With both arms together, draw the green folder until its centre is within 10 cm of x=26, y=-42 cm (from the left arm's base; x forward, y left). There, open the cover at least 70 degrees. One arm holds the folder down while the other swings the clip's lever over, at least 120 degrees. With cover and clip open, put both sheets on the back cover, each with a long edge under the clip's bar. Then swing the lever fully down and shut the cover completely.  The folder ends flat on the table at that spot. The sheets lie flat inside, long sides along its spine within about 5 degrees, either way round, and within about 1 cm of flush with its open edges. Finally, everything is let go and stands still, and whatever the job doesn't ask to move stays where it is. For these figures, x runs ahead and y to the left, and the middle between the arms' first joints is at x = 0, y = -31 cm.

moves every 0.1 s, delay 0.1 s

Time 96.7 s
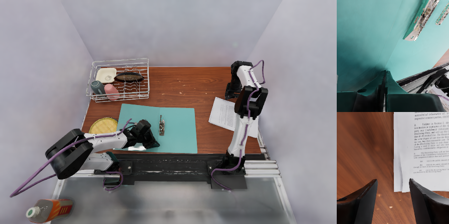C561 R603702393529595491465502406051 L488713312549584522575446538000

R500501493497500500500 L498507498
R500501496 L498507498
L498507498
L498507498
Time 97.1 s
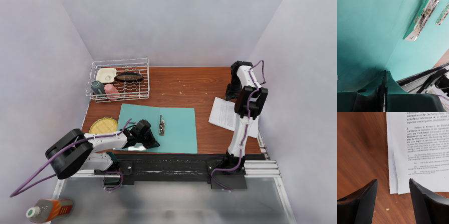C561 R603702391529595488464499407051 L488713312549584522575446538000

L498507498
L498507498
L498507498
L498507498
R499499502 L498507498
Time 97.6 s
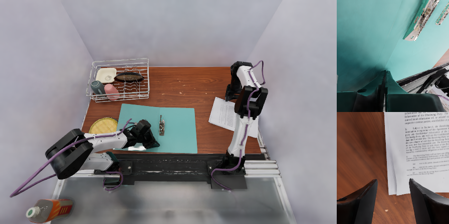C561 R603702390529595487464498407051 L488713312549584522575446538000

R500499502 L498507498
R503504506503500499500 L498507498
R506510510505499499500 L498507498
R508518507505499499500 L498507498
R510522504504499499500 L498507498
R509518501503500500500 L498507498
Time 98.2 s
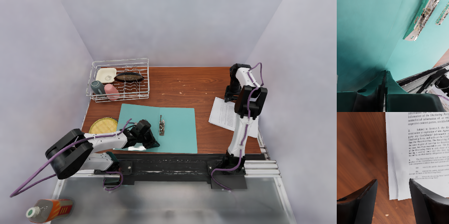C561 R603707390529595488465499407051 L488713312549584522575446538000

R507510502503500500500 L498507498
R505505505 L498507498
R502504504502499500500 L498507498
R501503503 L498507498
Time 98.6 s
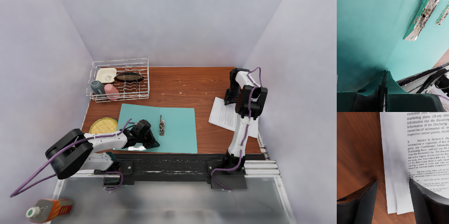C561 R604713389529595487464498407051 L488713312549584522575446538000

R500504500 L498507498
R500504500 L498507498
R500504500 L498507498
R501504501 L498507498
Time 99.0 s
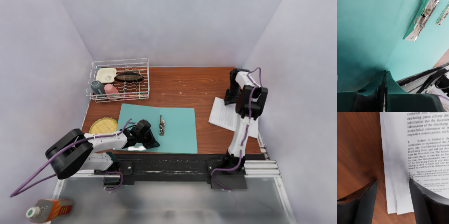C561 R604713389529595488464499407051 L488713312549584522575446538000

R500504501 L498507498
R500504500499499500460 L498507498
R500504500499499500460 L498507498
R501504502500500500460 L498507498
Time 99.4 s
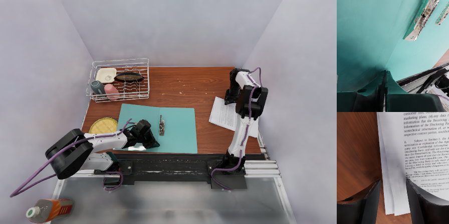C561 R605712389529595489465500407027 L488713312549584522575446538000

R499505498498500501486 L498507498
R498505496498500501492 L498507498
R498505496498500501492 L498507498
R499504496498500501492 L498507498
R498498492496500501492 L498507498
R497491488494500502492 L498507498
R497482490495500502492 L498507498
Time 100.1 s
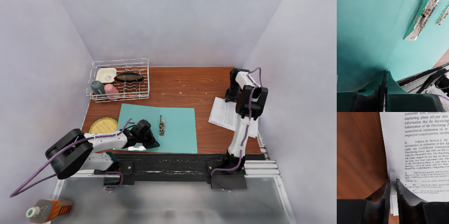C561 R605713391530595490465502406009 L488713312549584522575446538000

R498474492496500501492 L498507498
R499473502500500500492 L498507498
R501475510504500500492 L498507498
R501480510505500500492 L498507498
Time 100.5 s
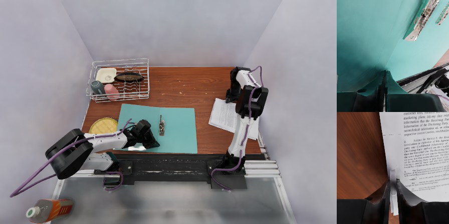C561 R604710387529594485465495407009 L488713312549584522575446538000

R501485509504500500492 L498507498
R501487508504500500492 L498507498
R501487508504500500492 L498507498
R501487509504500500492 L498507498
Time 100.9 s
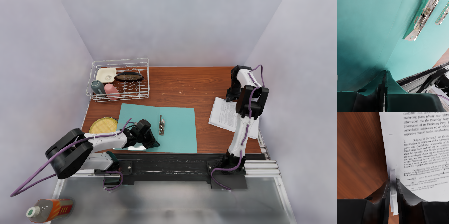C561 R604708388529594485465496407009 L488713312549584522575446538000

R501487509504500500492 L498507498
R501488508504500500492 L498507498
R500493504 L498507498
R499496501 L498507498
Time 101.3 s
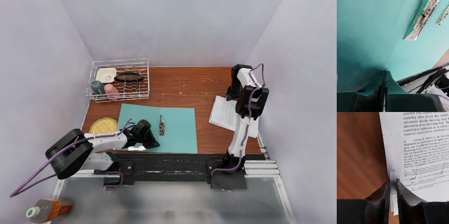C561 R605706390529595487465498406009 L488713312549584522575446538000

R499497501 L498507498
R499497501 L498507498
R499497500 L498507498
R500497500 L498507498
R500497500 L498507498
R500497500 L498507498
R500497500 L498507498
R500497500 L498507498
R500497500 L498507498
R500497500 L498507498
R500497500 L498507498
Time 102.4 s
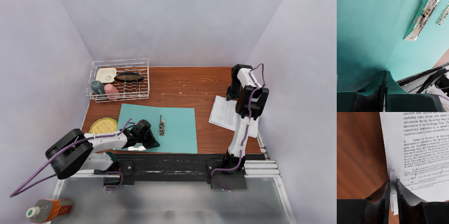C561 R604706390529595488465498406008 L488713312549584522575446538000

L498507498
L498507498
R500502499 L498507498
R500502499 L498507498
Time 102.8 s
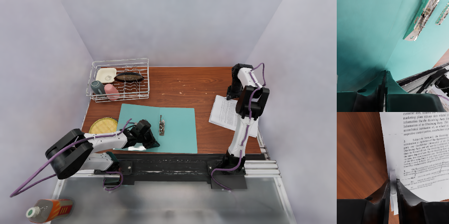C561 R605705390529595488465499406008 L488713312549584522575446538000

R500502499 L498507498
R500502499 L498507498
R500502499 L498507498
L498507498
L498507498
L498507498
L498507498
R497505505501499499492 L498507498
R494510509502497499492 L498507498
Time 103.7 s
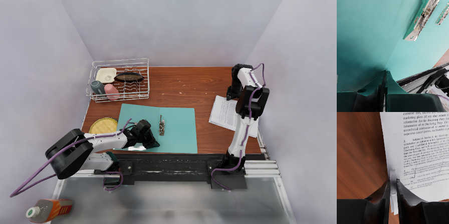C561 R604705389529595488465499406008 L488713312549584522575446538000

R492515509502497499492 L498507498
R492519508501497499492 L498507498
R491521505500497500492 L498507498
R492521504 L498507498
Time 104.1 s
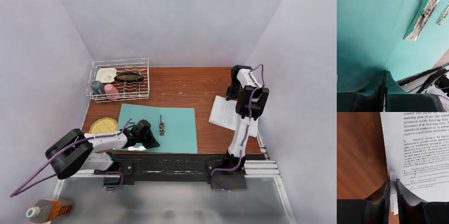C561 R604707391529595490465501406009 L488713312549584522575446538000

R493521501 L498507498
R494519500 L498507498
R494516500498498500492 L498507498
R494513500 L498507498
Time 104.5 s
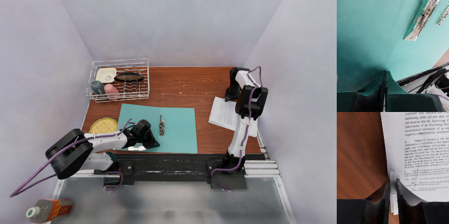C561 R604711391529595491466501406009 L488713312549584522575446538000

R494510500 L498507498
R495510500 L498507498
R494510500 L498507498
R495509500 L498507498
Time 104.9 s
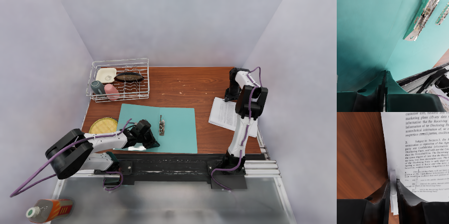C561 R604712391529595491466501406009 L488713312549584522575446538000

R495509500 L498507498
R495509500 L498507498
R496503495496499500492 L498507498
R497496490494500501492 L498507498
R499486491494501501492 L498507498
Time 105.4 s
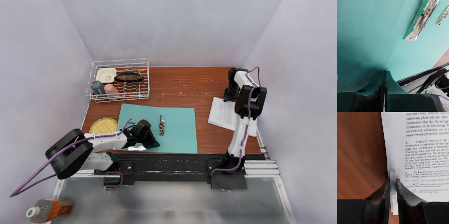C561 R602712391529595491468501405009 L488713312549584522575446538000

R501476494496501500492 L498507498
R502476502500501500492 L498507498
R502481505502501499492 L498507498
R502488503 L498507498
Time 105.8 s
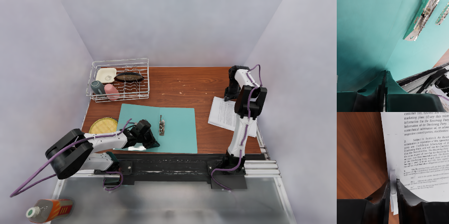C561 R602708390529595488468498405009 L488713312549584522575446538000

R502489503 L498507498
R502489504 L498507498
R502489504 L498507498
R502489504 L498507498
R502489504 L498507498
R502491503 L498507498
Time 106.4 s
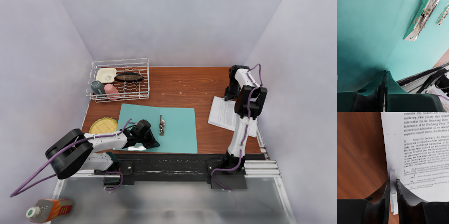C561 R602707390529595489468498405009 L488713312549584522575446538000

R502495501 L498507498
R501497499 L498507498
R501498500 L498507498
R502498500 L498507498
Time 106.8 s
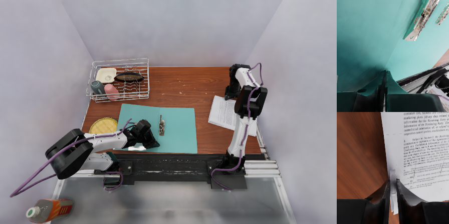C561 R602706390529595489468499405009 L488713312549584522575446538000

R502498501 L498507498
R501498501 L498507498
R501498501 L498507498
R501498501 L498507498
R501499501 L498507498
L498507498
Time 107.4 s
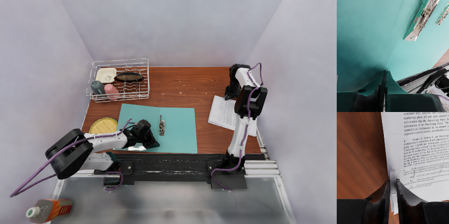C561 R602706390529595489467499405009 L488713313549584522575446538000

R501499501 L498507498
L498507498
R497499503502495500492 L501503501501501502500
R493499505504490499492 L504499504502501501500
R479500496505481499492 L511488511504501498500
R466500485504473499492 L518478517507501496500
R454500473503467499492 L516475516506502496500
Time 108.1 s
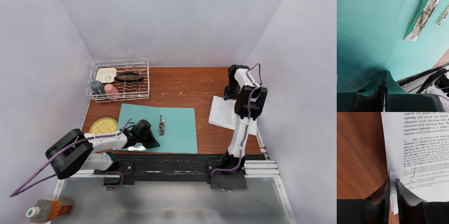C561 R599706389531595493474501403009 L488713313549584522575446538000

R450499472503465499492 L515471513505504495500
R450502470502465499492 L500471498499508496500
R451505467501465499492 L485471485495509498500
R451508465500466500492 L473468477493510499500
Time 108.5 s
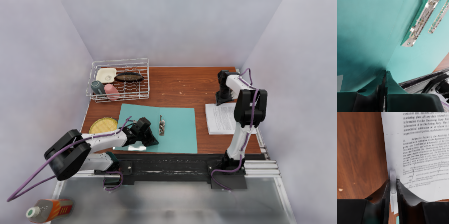C561 R585705379531595502502501400008 L486712316545586525577449538000

R451508463500466500492 L468466471491512498500
R451507464500466500492 L467465472492511497500
R451507464500466500492 L468463476493510496500
R451508463499467500492 L480463487497508493500
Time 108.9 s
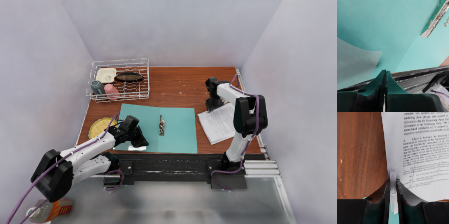C561 R567705365529595513538500408008 L470705311540589521580455541000

R451509462499467500492 L490465496500506492500
R451509461499467500492 L503470501502506491500
R451510460499467500492 L511473505503505490500
R452509460499467500492 L516475507504505489500
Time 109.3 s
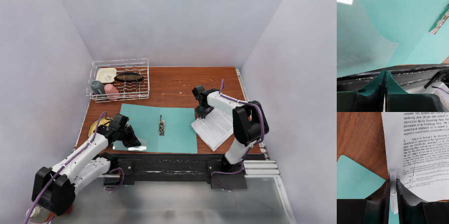C561 R553706355525595520563500422008 L462701310538591520580458543000

R452510460498467500492 L518476507504505489500
R453510460498467500492 L518476507504505489500
R453510460498467500492 L519477506504505489500
R453510459498467500492 L519477506504505489500
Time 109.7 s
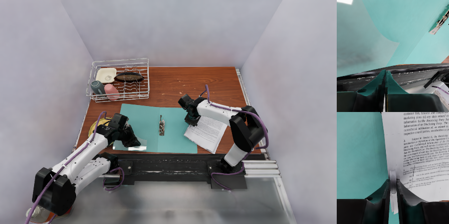C561 R537706343518595527585499447008 L461701310538591520579458543000

R453510459498467500492 L518477506504505489500
R453511460498468500492 L517479506504505490500
R454512461497469499492 L513485503503504492500
R456514471497477499492 L509492500501503495500
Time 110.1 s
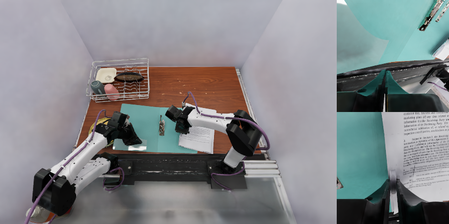C561 R520706328507594533598499481008 L464697312543588521578452541000

R458515481497484500492 L506496499501502497500
R461514491497492500492 L504498500
R465514496497496500492 L502499501
R469512497497498500492
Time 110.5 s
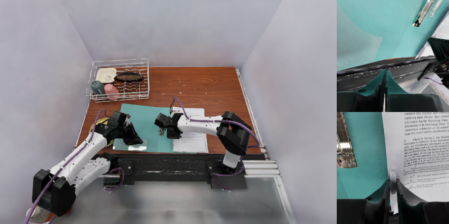C561 R508708323503594533600498497009 L466695312547586521577449539000

R474511496497499499492
R481509495497499498492
R483508495497499498492
R486507496497499498492
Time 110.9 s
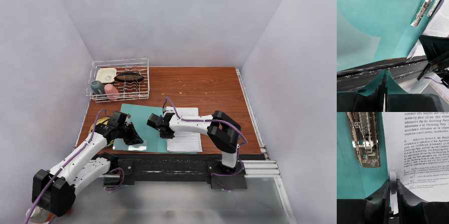C561 R500708323501594533600499499009 L466695312547586521577448538000

R489505496497500498492
R491506497497500499492
R492506497
R495509497
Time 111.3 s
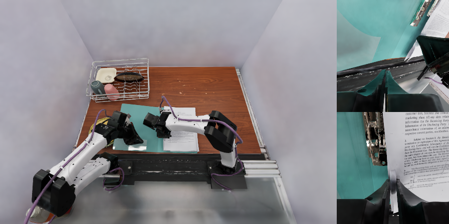C561 R496707323501594533600499499009 L466695312547586521577448538000

R495510497
R496511496
R497511496
R497511496
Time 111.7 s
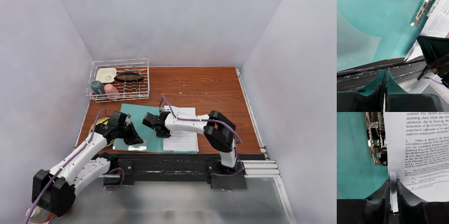C561 R495707323502595533600498499009 L466695312547586521577448538000

R497510496
R497509497
R496506497
R496502498
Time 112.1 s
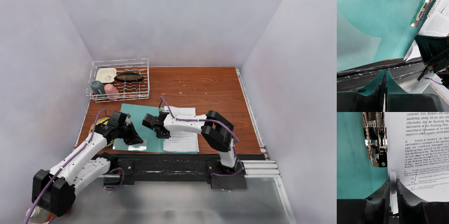C561 R496709323504595531600496499009 L466695312547586522577449538000

R496500499
R496499500
R497499500
R498499500
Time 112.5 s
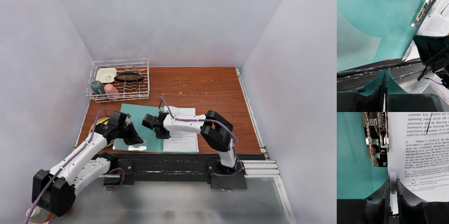C561 R495709322503595531600497499009 L466695312547586522577449538000

hold
hold
hold
hold
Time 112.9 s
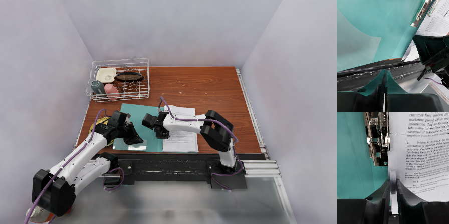C561 R495709322503595530600497499009 L466695312547586522577449538000

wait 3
R499499500
R498499500
R497499501
R496499501
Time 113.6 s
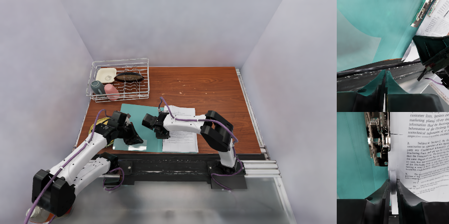C561 R495709322502595530600498499009 L466695312547586522577449538000

R497499501
hold
R504504498
R505504498
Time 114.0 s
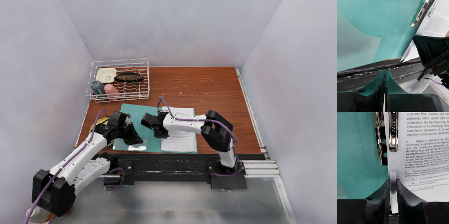C561 R492708323500595531600500500009 L466695312547586522577449538000

R505504498
R505504498
R504503498500500498514
R504501499500500499510
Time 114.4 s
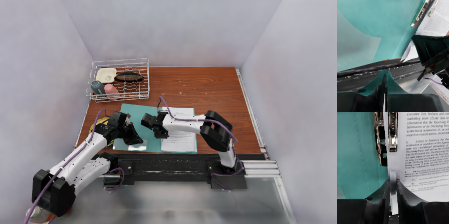C561 R493709323501595531600499500009 L466695312547586522577449538000

R504501499500500499508
R504501500
R504501500
R504500500
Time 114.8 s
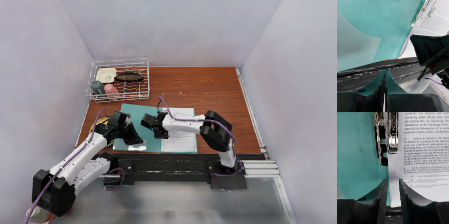C561 R493709322501595531600499500018 L466695312547586522577449538000

R507495498499500497500
R510489496498499495500
R501476500500496499500
R487463506502493504500
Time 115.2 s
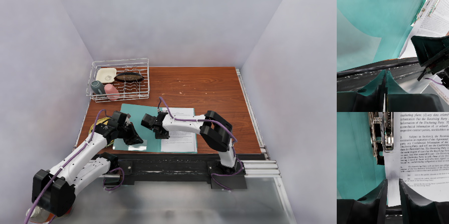C561 R495709322504595530600496500018 L466695312547586522577449538000

R477458521507484515500 L503499505501498499500
R474457532512476523500 L505499510502495499500
R486460541515467529491 L518500516504493498500
R496462549517462532491 L530502521506491497500
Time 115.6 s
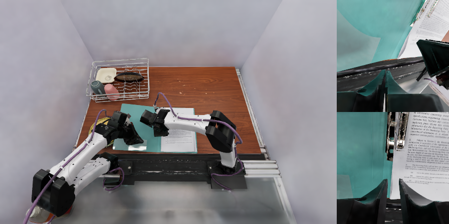C561 R491701325491594533599505513016 L467695313547586522576448539000

R503464555519459534491 L547507518506495496500
R501463558522457536500 L557509517506496494500
R487469560523458536494 L551515513505498495500
R475474561523460535500 L540519511505499495500
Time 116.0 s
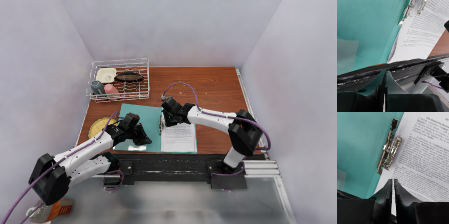C561 R500696340458584535587527541001 L479699312548585522577447536000

R461484562521465531500 L524522511505499496500
R456496560518469527500 L515523510504499497500
R459505549514477521500 L509520508503499498500
R462500544514485518500 L507516506503499499500
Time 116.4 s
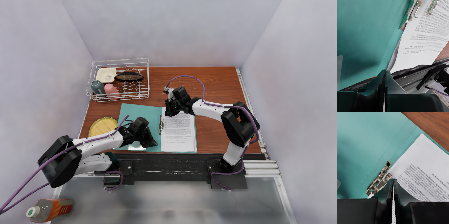C561 R496700357433569528567539563000 L485708311548585520577448536000

R469497529513491514500 L506511507503499499500
R473499521511495511500 L506509507503499499500
R479504513508496508500 L503509506502499500500
R483508506505496506500 L501509503501499501500
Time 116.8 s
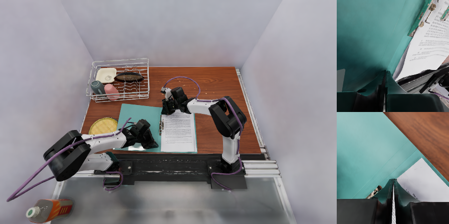C561 R490707363427563526561541568000 L486713311548585520577448536000

R485502504505496506500 L498508502
R486495504505496506500 L496508501
R488490505505497506500 L496508500
R490491504505497506500 L496508500
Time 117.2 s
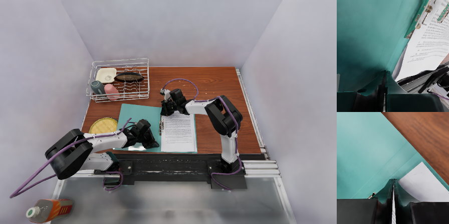C561 R489711363427563526560541569000 L487713312549585520577447536000

R490491504505497506500 L496508500
R490491504505497505500 L495508500
R491493503504497505500 L495508500500500503500
R494496501502497503500 L494508499500500503500
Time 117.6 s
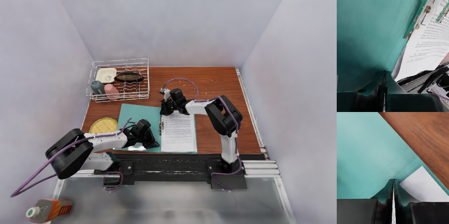C561 R488709364425561527559541570000 L487713312550584520576446536000

R496498500501498502500 L494508499500500503500
R498499500 L494507499500499504500
L494508499499499504500
L494508499499499504500
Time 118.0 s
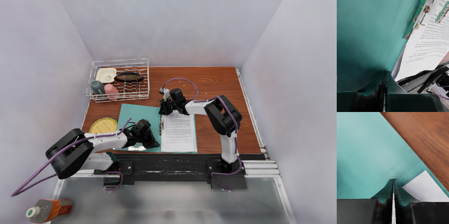C561 R486709364423558527556541572000 L488713312550584521576446536000

L494507499499499504500
L494507499499499504500
L494507499499499504500
L494507499499499504500
L494507499499499504500
L494507499499499504500
L494507499499499504500
L494507499499499504500
R505505498500498494500 L494507499499499504500
R509511496499497488500 L494507499499499504500
R510512496500495484500 L494507499499499504500
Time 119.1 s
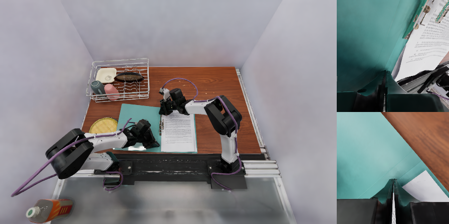C561 R487709364424560526556540573000 L488713312550584521576446536000

R510512497501495482500 L494507499499499504500
R507509500502495482500 L494507499499499504500
R505507503503496484500 L494507499499499504500
R502507505503497488500 L494507499499500504500
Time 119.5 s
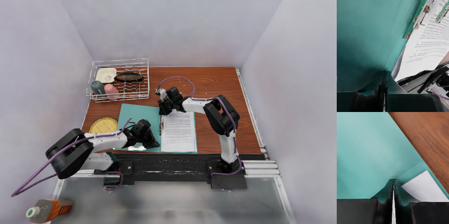C561 R486710364430568522555532577000 L488713312550584521576446536000

R502507506503499492500 L494507499499499504500
R504509504501501495500 L494507499499499504500
R505509503500502497500 L494507499499499504500
R505506502 L494507499499499504500
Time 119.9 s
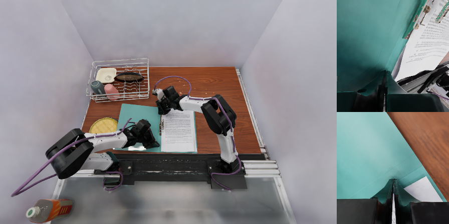C561 R485711365433572521554527579000 L488713312550584521576446536000

R504504502 L494507499499499504500
R504505502 L494507499499499504500
R504504502 L494507499499499504500
R504504502 L494507499499499504500
R504504502 L494507499499499504500
R506504502 L494507499499499504500
R507504502501501498500 L494507499499499504500
R510503501 L494507499499499504500
R513503501 L494507499499499504500
R515504501 L494507499499499504500
R516504499 L494507499499500504500
R516504499 L494507499499500504500
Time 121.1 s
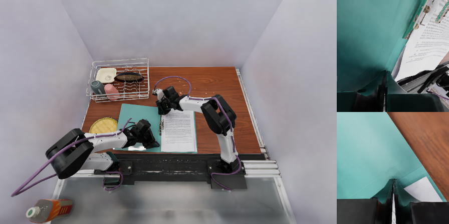C561 R485711365433572521554527580000 L488713312550584521576446536000

R517504499 L494507499499499504500
R517504499499502498500 L494507499499499504500
R517504499499502497500 L494507499499499504500
R517504499499502497500 L494507499499499504500
